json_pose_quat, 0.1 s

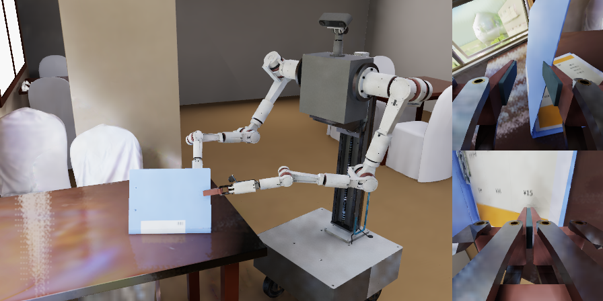R 712 -165 24, 34 47 -81, -47 -66 -58, 0. L 760 -12 154, 80 -58 -16, -60 -72 -36, 35. Base. Camera 1574 1204 864, -56 -75 -34, -80 60 0
{"right": {"position": [0.712, -0.165, 0.024], "rotation": [0.289, -0.907, 0.292, -0.096], "gripper": 0.000}, "left": {"position": [0.760, -0.012, 0.154], "rotation": [0.084, 0.667, -0.367, 0.643], "gripper": 0.035}, "base": [0.000, 0.000, 0.000]}

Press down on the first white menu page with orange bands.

{"left": {"position": [0.766, -0.004, 0.157], "rotation": [0.110, 0.680, -0.342, 0.639], "gripper": 0.034}, "base": [0.000, 0.000, 0.001]}
